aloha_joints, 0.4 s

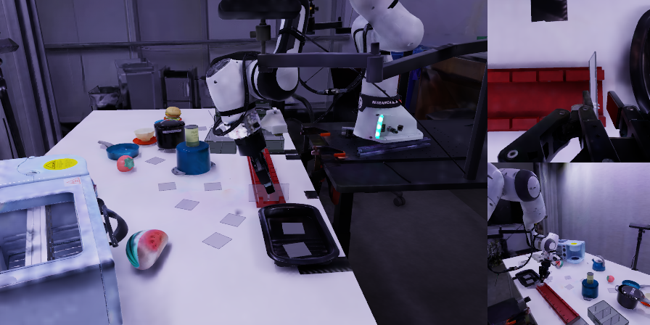R joints 22 35 14 -116 5 133 31, 387 329 57, -38 0 -93, 0 100 0, 22. Camera 500 1313 534, -4 -92 -38, -100 5 0
[0.377, 0.618, 0.241, -2.030, 0.084, 2.325, 0.536, 0.25]

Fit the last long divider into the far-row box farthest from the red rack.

[0.382, 0.617, 0.234, -2.035, 0.070, 2.335, 0.527, 0.25]
